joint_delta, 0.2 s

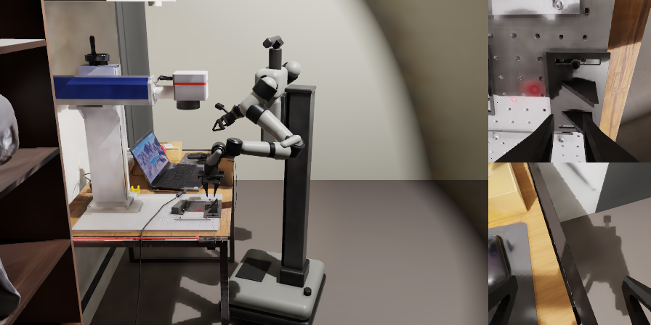R joints 35 42 23 -149 52 52 20, 438 -271 142, 78 0 -63, 0 -100 0, 89. L joints 55 24 76 -132 -29 -21 -99, 153 494 88, 2 6 -100, -94 -35 -4, 25. Torso joints 678. Base. Camera -525 2032 838, 31 -89 -34, -94 -33 0

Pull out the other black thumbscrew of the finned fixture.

L503544519576547468500501 B500500500
